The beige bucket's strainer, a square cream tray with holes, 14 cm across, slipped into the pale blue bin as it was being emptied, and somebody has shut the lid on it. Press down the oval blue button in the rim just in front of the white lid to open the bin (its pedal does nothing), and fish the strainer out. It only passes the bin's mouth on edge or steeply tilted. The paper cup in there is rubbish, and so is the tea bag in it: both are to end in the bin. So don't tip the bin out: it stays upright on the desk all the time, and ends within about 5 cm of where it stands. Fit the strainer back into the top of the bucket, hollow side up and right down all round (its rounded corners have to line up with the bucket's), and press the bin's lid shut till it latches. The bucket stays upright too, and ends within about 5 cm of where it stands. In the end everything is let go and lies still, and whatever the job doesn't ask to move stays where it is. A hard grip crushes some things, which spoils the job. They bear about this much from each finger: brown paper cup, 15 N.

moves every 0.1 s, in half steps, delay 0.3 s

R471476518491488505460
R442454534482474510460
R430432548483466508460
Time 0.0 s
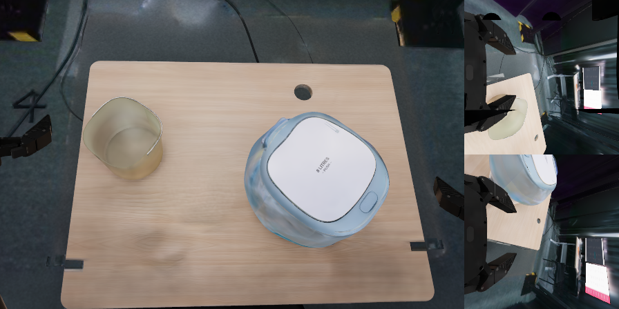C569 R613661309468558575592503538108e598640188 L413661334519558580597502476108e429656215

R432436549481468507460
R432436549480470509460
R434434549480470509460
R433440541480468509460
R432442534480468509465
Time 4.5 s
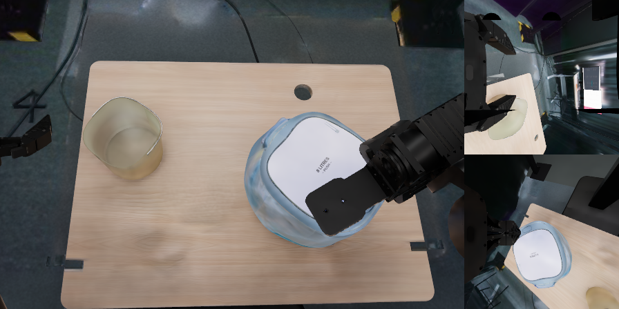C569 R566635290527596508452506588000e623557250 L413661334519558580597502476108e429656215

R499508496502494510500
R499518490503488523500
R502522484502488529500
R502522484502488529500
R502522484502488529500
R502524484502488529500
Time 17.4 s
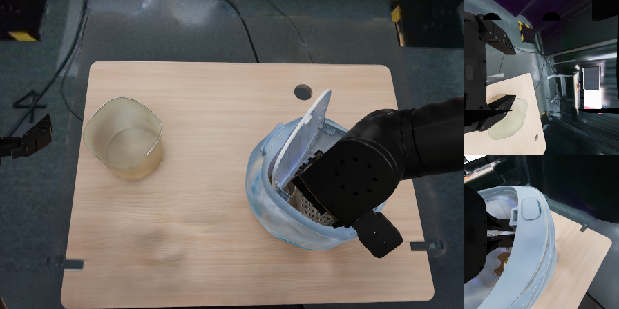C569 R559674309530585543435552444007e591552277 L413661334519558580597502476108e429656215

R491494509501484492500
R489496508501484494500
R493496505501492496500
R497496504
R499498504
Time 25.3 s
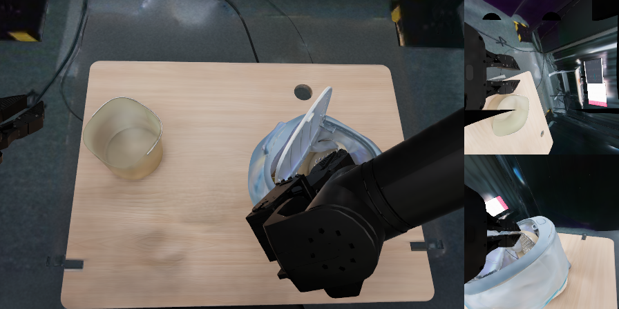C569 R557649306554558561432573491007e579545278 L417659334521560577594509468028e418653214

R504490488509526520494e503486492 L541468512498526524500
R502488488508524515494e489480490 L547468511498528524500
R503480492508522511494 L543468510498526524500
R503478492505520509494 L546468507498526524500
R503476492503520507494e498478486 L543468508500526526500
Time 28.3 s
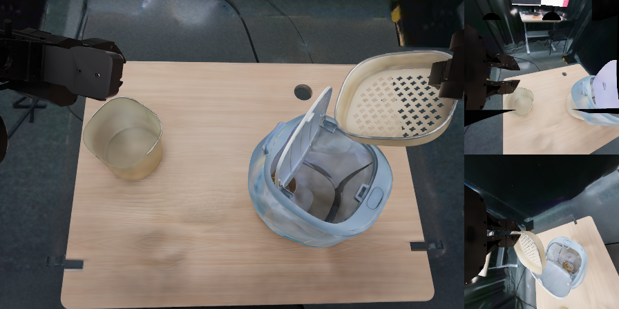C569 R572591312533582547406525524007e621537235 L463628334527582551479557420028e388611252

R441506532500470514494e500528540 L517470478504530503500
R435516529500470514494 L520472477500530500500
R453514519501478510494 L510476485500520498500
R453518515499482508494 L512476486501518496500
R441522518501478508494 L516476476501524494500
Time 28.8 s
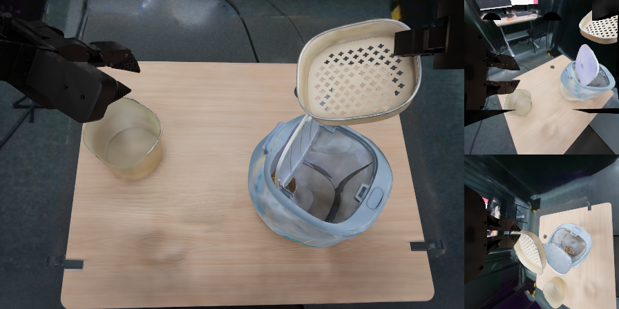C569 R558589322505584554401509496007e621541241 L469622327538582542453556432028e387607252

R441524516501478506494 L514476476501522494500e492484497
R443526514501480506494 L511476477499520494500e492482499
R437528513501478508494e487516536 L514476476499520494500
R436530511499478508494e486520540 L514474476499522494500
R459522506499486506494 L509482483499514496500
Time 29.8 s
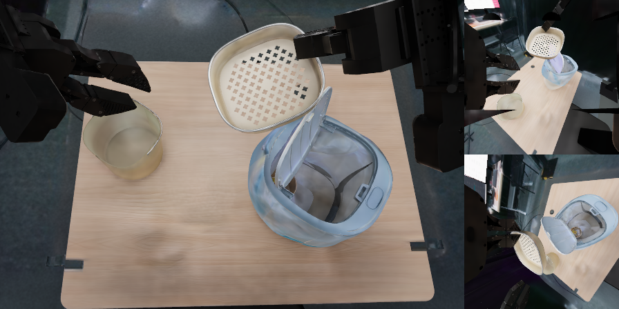C569 R529600328473581552409496460007e614544254 L475613315555580524435559452028e386603254

R467516505501490504494 L505488491499508496500
R471516506501492504494e493518521 L505490491499506496500
R475514502499492504494e493518519 L505490491499506496500
R479512503499494504494 L505490493499504496500e494484499
R483508504500496502494 L505490495e492480497
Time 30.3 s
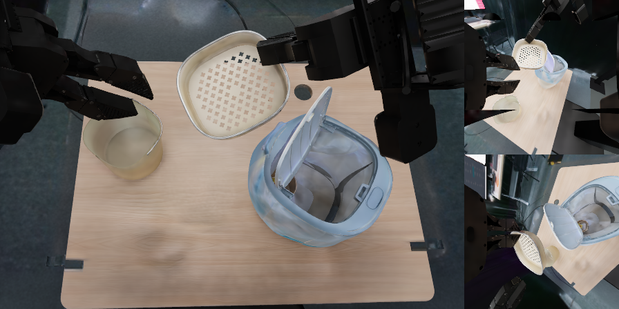C569 R518605329464579549414492449007e611546260 L477609311559579517431560458028e387601255

R488506502500496502494 L501492496498502498500
R490506502 L503492494
R492506503500496500494 L505494497498504498500
R489506504 L505494495
R491504505502498502494 L505492495e492484497
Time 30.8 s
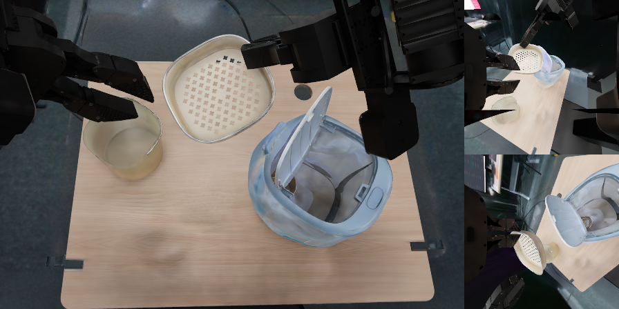C569 R514607330460579547417490445007e610548263 L478608310560579515431560460028e386599255

R493502503 L503494496e493484495
L500494498
L503496496
L502494498
L502494498
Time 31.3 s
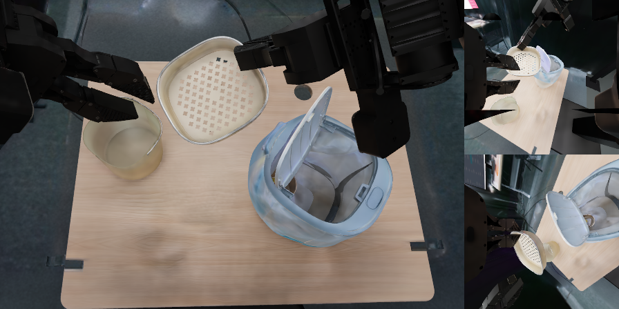C569 R511609330458578546418490443007e609549264 L478607309560579513430560461028e386597255

hold
hold
hold
hold
L514516502502502498500
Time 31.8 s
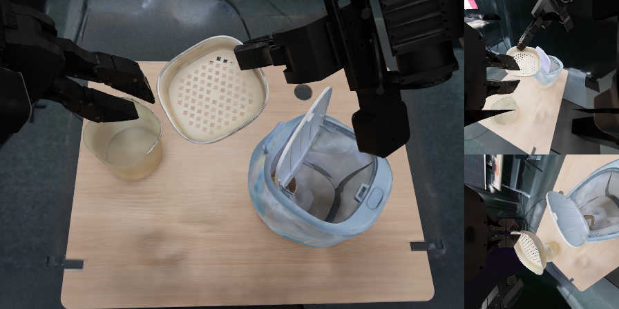C569 R511609330458578546418490443007e609549264 L478607309561578513431561461028e386597255

L526530504505502497500
L528536500
L516522498
L514518498
L514518500502500500500
L516520498
L512516500
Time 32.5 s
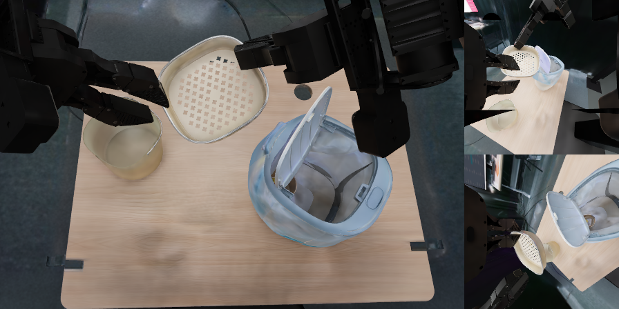C569 R511609330458578546418490443007e609549264 L482612310562577514431563463028e386600255

L512514500
L510514499
L510514499
L510514499
L508508499
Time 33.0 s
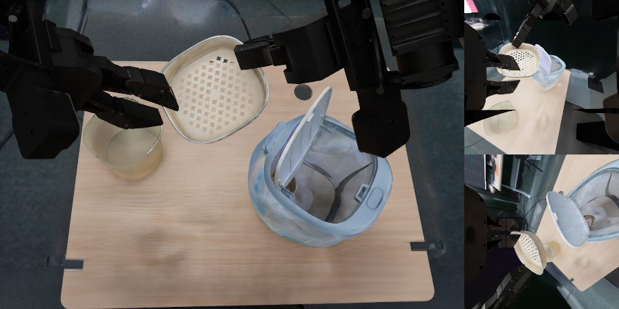C569 R511609330458578546418490443007e609549264 L485615311562577515431563463028e387601256

L505504497
L502504498
L502504498
hold
hold
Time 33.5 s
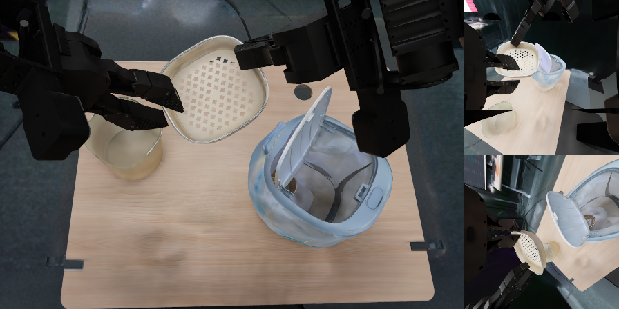C569 R511609330458578546418490443007e609549264 L486617311562577515431563463028e388602256

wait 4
L500500500500500500472
L500500500500500500472
L500500500500500500481
L500498500500500500494
L500498500500500500494
L500498500500500500494
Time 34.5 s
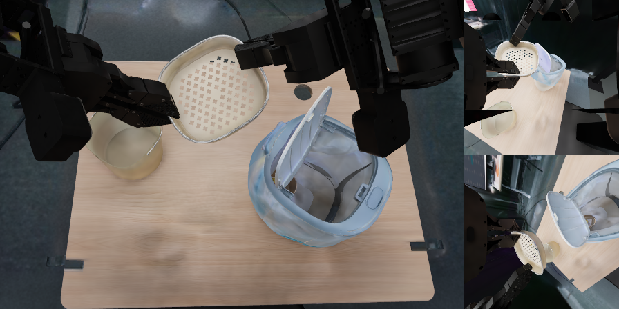C569 R512608330458578546418490443007e609549264 L487617311562577515431563463007e388602256

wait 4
R500500498498498500518
R500502498498498498518
R507486493500500498515
R516472486500500500506
R521452483 L489512504500496502494
R523444481 L477526507498494502494
R531482478493510491500 L465540507495490503494
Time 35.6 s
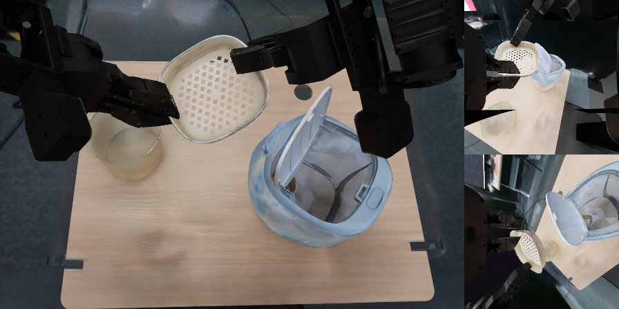C569 R512607329458579545419489443023e609548263 L487617311562577515431563463007e388602256

R542528476482518483500 L460546508493490505494
R536560477480516483500e494508511 L456550510493488507494
R529566482484514486500e498518516 L452554511493486507494
R519564481485510490500 L454550509493488505494
R530548474489508492500 L454552509493488505494
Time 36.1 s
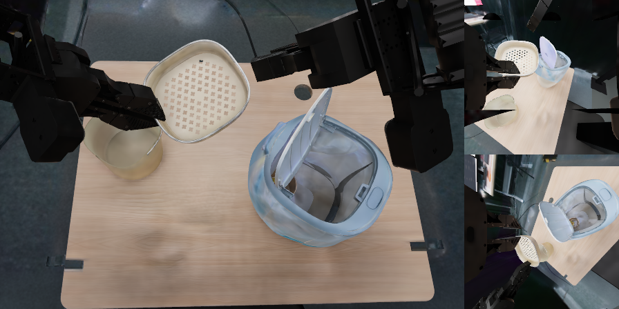C569 R520605323467585542414491450024e611545260 L480624313559579517432560457007e385602252

R543540466491506493500 L450556511493486505494
R543530468495504495500 L454550507493488505494
R547516467 L456548508493488505494
R556506462 L456548508493488505494
R563504457 L454550507493488505494
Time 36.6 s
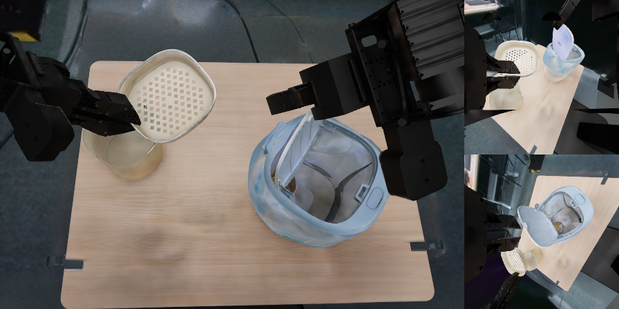C569 R528618316477591535409493458024e613549259 L468636316553582519435554447007e381602245

R538500475e532530472 L471532504495492503494
R538508475e530536472 L469534504495492503494e498510488
R548520465 L460544508495488505494e496510485
R558524460 L452552507493486505494
R536514477 L471530504495492503494
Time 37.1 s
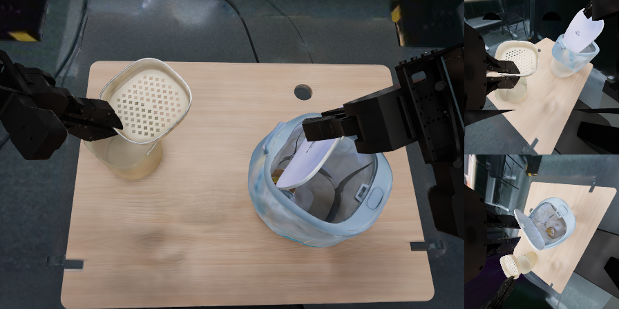C569 R539619307478591535409494459024e623556250 L459646318548585521438550439007e379602241

R531524482 L467536503495492503494
R540540478 L456546508493488505494
R541546472 L451552505493486507494
R534552475 L459544506493488505494
R534560477 L461542504493490505494
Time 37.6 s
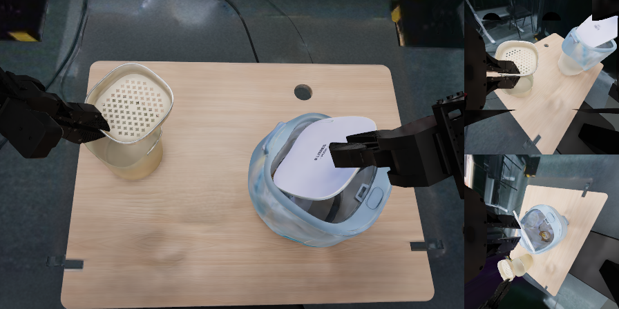C569 R550625300478591535409494459024e631565241 L451655320544587522443546432007e378603239

R523544481 L471532504495494503494
R514542486 L488516498
R514550490 L496506497
R512544490 L498504498
R505530493 L498504498
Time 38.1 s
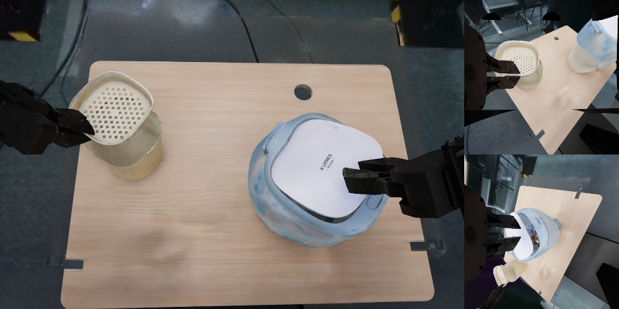C569 R557636296478591535409494459024e635574232 L442663322538590521447540425007e377604237

R502516498 L498504498
R502508498
R503476496
R505452497
R505458505
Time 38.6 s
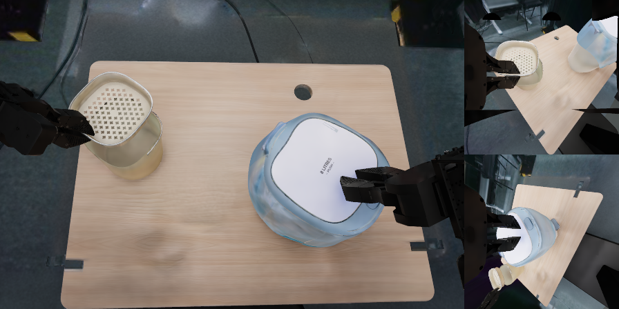C569 R559643294478591535409494459024e635577229 L442664322539590521447540425007e377604237

R509466507
R514464502
R513464506
R511470506
R510476503
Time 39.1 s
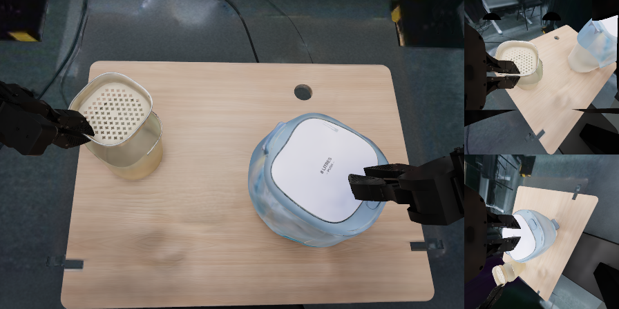C569 R560635293478591534409493459024e635576229 L442664322538590521447540425007e377604237

R507482505
R505484505
R506486503
R506486503
R506486503
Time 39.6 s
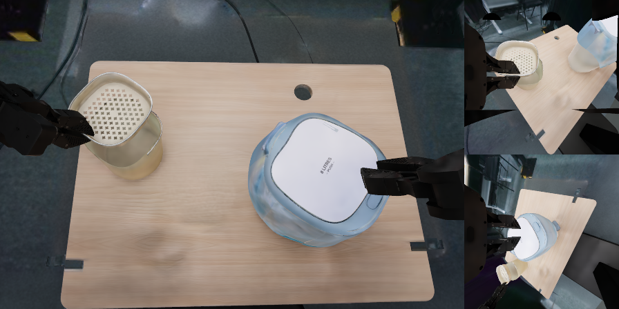C569 R561629294478591534409493459024e635575229 L442664322538590521447540425007e377604237

R506488503
R506492503
R504496503
hold
hold
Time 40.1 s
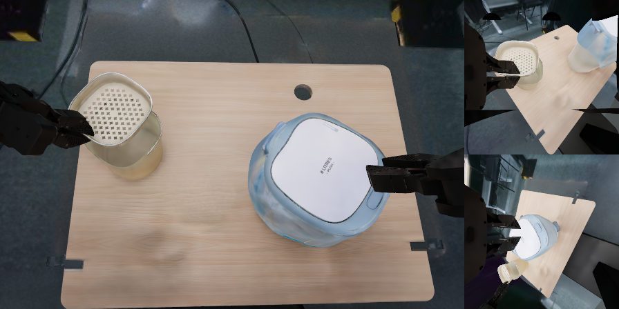C569 R562626294478591534409493459024e635575229 L442664322538590521447540425007e377604237

L510512485495500503494
L516522474493500505494
L518520474493500505494
L513518484495500503494
L512518488
L510520489496502501494
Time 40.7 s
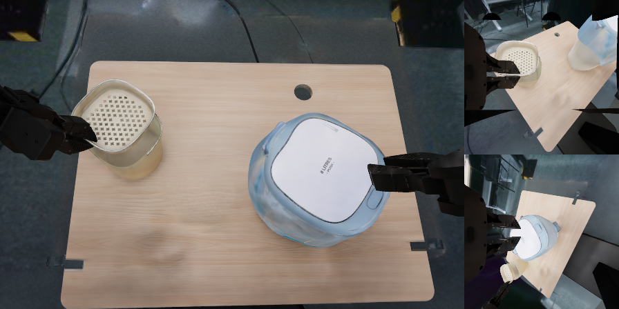C569 R563626294478591535409494459024e635574229 L443667319536591519447537424007e377604237

L507512493
L504510499
L502510500
L504514501
L502514500
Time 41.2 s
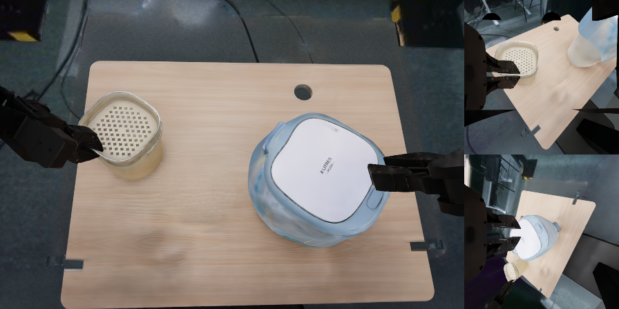C569 R563626294478591535409494459024e635574230 L444671316534593516445534423007e378606237

L502514500
L502508500
hold
hold
hold
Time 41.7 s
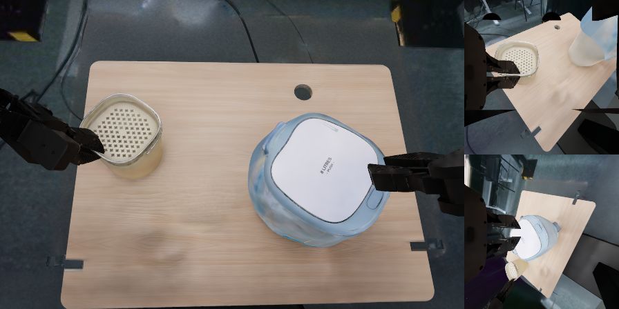C569 R563626294478591535409494459024e635574230 L444674316534593516445533423007e378607237

L504498501500500500515
L504498501502500500515
L502496500502500500512
L500496498500500500505
L497482495
L493466493
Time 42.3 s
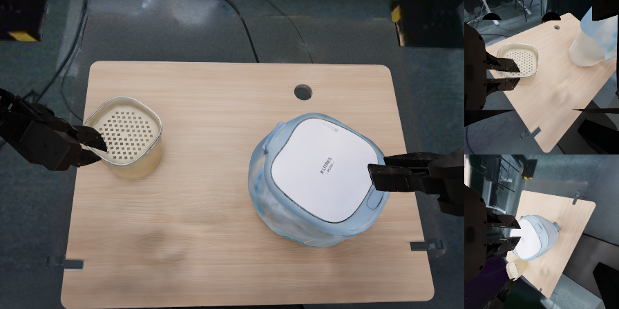C569 R563626294478591535409494459024e635574230 L445674316534592516445534423017e378607237

L491440495
L491422495
L491422493
L488432486
L491462491
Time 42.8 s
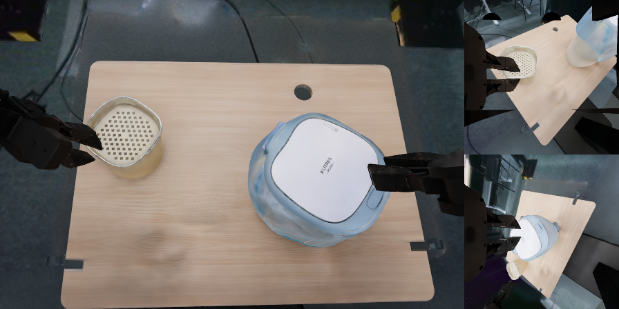C569 R563626294478591535409494459024e635574230 L444666314535593515445533423020e377604236

L496486499
hold
hold
hold
hold
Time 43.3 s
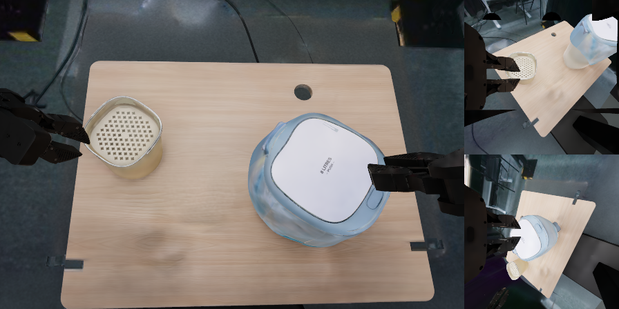C569 R563626294478591535409494459024e635574230 L442656313535592516445534423020e375599234

hold
hold
hold
hold
hold
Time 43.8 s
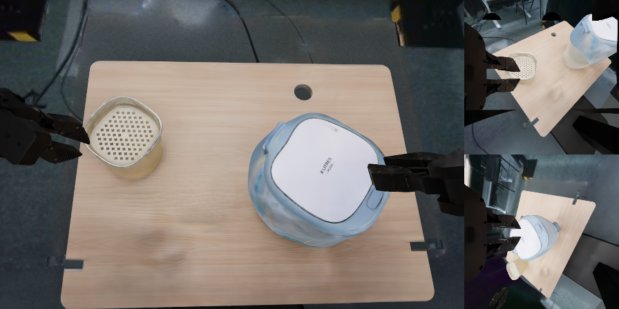C569 R563626294478591535409494459024e635574230 L442655312534592516445534423020e375599234

hold
hold
hold
hold
hold
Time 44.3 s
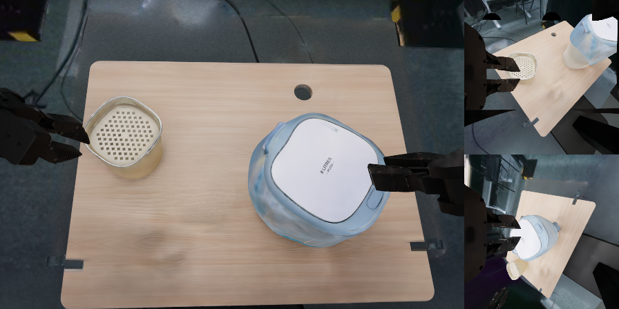C569 R563626294478591535409494459024e635574230 L442655312534592516445534423020e375599234

done
